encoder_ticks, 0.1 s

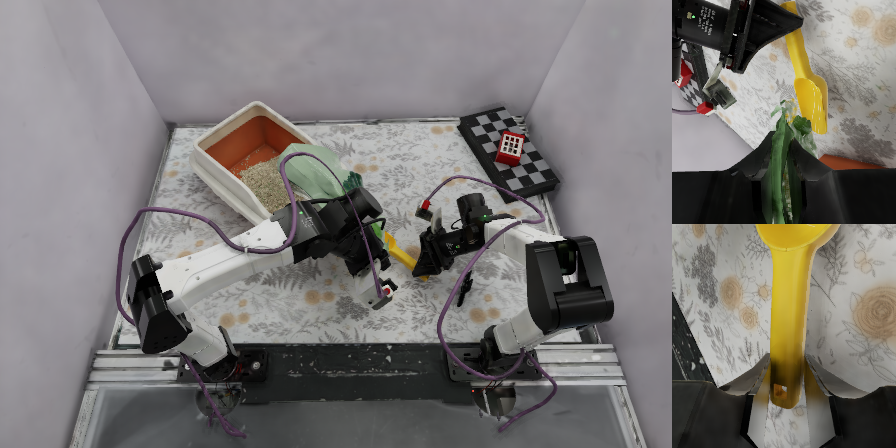R joints 7 88 40 -26 -49 -25, 222 -156 51, 7 76 -65, 68 -51 -52, 25. L joints -62 86 82 -50 12 93, 188 -44 230, 10 -60 -80, -34 73 -59, 8. Camera -188 26 957, 51 2 -86, 0 -100 -2
2133,3044,2500,1751,1495,1762,25,1346,3030,2977,1480,2183,3107,8

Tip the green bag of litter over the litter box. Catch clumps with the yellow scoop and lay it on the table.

2169,3053,2477,1817,1511,1809,0,1361,3087,3051,1372,2198,3114,0
